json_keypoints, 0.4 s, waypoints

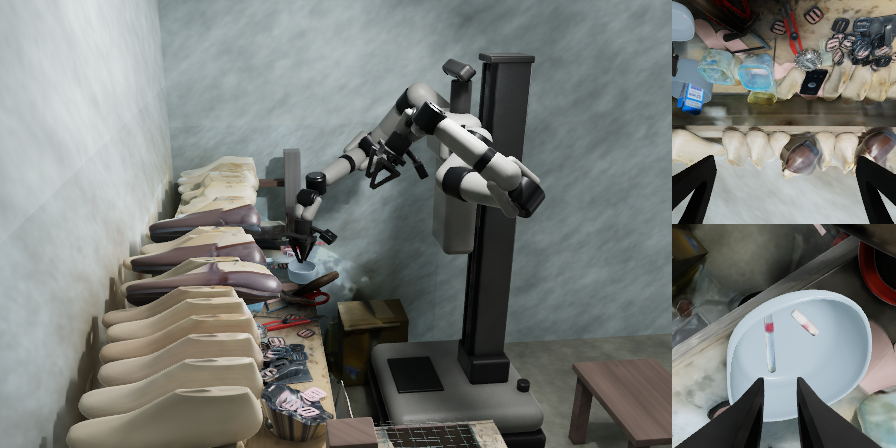R 446 -45 70, 4 -1 -100, 52 86 1, 20. L 276 247 407, 57 -3 -82, 2 100 -2, 89. Camera 512 1806 859, -9 -94 -34, -100 9 0
{"right": {"points": [441.0, -44.3, 190.2, 435.6, -62.7, 70.0, 456.5, -28.1, 70.6]}, "left": {"points": [207.0, 250.9, 504.8, 276.9, 301.6, 405.2, 274.5, 192.4, 407.8]}}

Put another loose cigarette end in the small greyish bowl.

{"right": {"points": [465.5, -71.0, 225.1, 469.5, -103.1, 107.0, 485.2, -57.2, 105.0]}}
